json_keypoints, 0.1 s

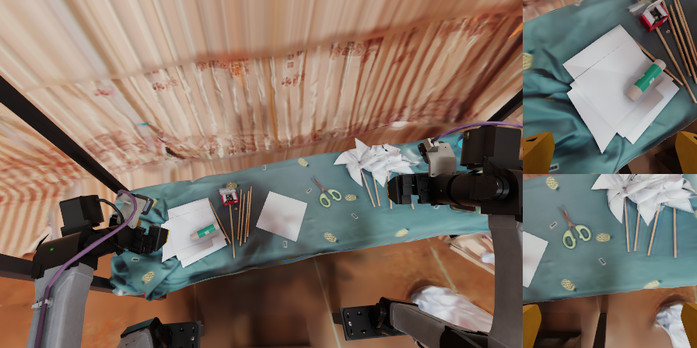R 273 -355 324, 48 -1 -88, -1 -100 1, 93. L 268 308 199, 46 -30 -84, -39 -92 11, 79. Camera 46 20 835, 50 -3 -87, -8 -100 -1
{"right": {"points": [216.0, -353.7, 429.0, 273.9, -299.0, 323.0, 272.8, -412.0, 324.3]}, "left": {"points": [213.0, 343.9, 299.1, 249.2, 263.2, 204.1, 287.5, 353.6, 193.3]}}

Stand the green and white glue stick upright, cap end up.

{"left": {"points": [225.0, 334.0, 246.1, 253.5, 238.2, 165.6, 314.7, 305.1, 159.0]}}
